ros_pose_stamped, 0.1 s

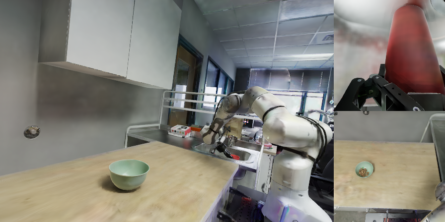R 265 -603 -60, -75 -24 -61, 31 -95 0, 77. Camera 107 754 331, 52 -85 -5, -85 -52 12
pose: {position: {x: 0.2647, y: -0.6030, z: -0.0598}, orientation: {x: 0.887, y: 0.142, z: -0.435, w: 0.068}}
gripper: {position: 0.0772}

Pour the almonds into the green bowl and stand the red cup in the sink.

pose: {position: {x: 0.2647, y: -0.6031, z: -0.0596}, orientation: {x: 0.887, y: 0.142, z: -0.435, w: 0.068}}
gripper: {position: 0.0420}
